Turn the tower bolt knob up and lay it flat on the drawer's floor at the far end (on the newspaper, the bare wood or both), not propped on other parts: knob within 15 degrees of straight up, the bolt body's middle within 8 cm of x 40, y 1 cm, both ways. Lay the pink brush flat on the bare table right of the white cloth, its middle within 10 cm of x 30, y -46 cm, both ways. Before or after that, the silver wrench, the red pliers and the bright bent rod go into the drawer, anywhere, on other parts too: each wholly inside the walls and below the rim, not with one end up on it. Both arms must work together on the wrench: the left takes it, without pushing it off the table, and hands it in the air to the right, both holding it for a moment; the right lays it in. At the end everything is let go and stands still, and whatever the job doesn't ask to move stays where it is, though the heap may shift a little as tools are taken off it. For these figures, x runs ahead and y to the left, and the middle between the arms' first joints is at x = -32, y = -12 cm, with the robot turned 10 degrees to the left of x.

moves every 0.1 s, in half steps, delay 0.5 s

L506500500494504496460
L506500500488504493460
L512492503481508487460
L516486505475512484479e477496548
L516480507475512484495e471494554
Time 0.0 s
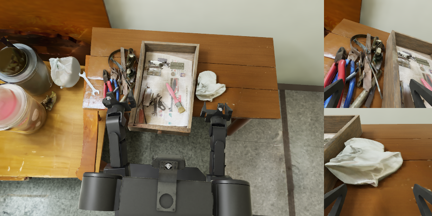C571 R572795355507536593600500493099e574792234 L457777364507533594596472502099e449794248

L516480505477516487500
L520482505475514484500
L518486505473514484500
L519486509475514484500e470486558
L512494507473512486500e458482557
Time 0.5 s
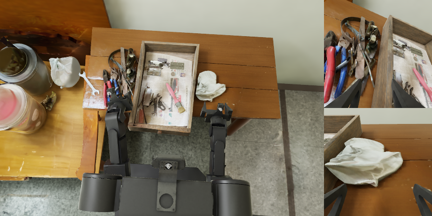C571 R572795355507536593600500493099e574792234 L462780363519550585593463501045e449794254

L514502503471514492500
L520500505471514490500
L526502502472516496500e420462563
L522506503474514506500e372440572
L506514496480518527500
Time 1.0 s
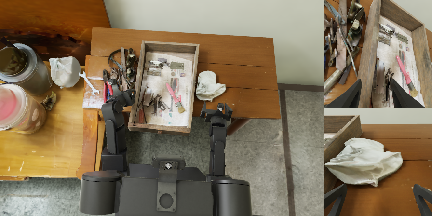C571 R572795355507536593600500493099e574792234 L469776363540565564585448499045e442790269

L518510495482518527500
L531510490482520529500e416400598
L521512491482518535500e426386603
L512510493484518537500
L521512491484518535500
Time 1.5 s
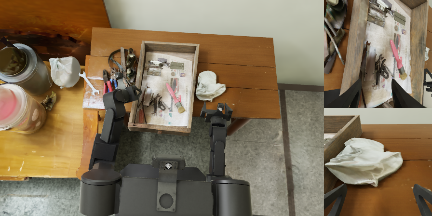C571 R572795355507536593600500493099e574792234 L476777362549576543584446501045e428782283

L519518491482516535500
L512518495484514535500
L498526504488508537500
L494538502488506539500
L492544501488504537500
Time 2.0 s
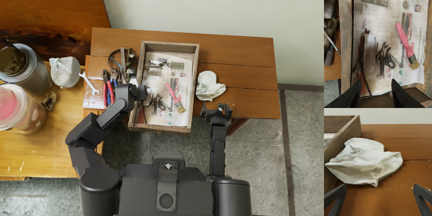C571 R572795355507536593600500493099e574792234 L484779358534591523594467493045e413759305

L500536502492504529500
L504528502493502522500
L502520502495500514500e532466526
L502514504498498506500
L501508508
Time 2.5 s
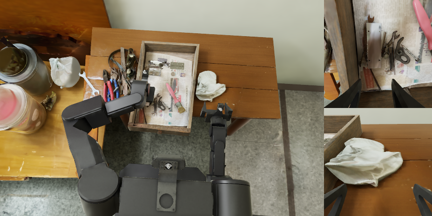C571 R572795355507536593600500493099e574792234 L485785357506599509599496486045e417737323

L502514504
L504518500e508490507
L506522496e510486507
L500514500
L507500508
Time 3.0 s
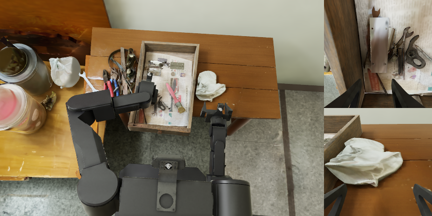C571 R572795355507536593600500493099e574792234 L485791357492600505598508484045e423729330

L506498504
L508498503
L508498501
L508498501
L508498501
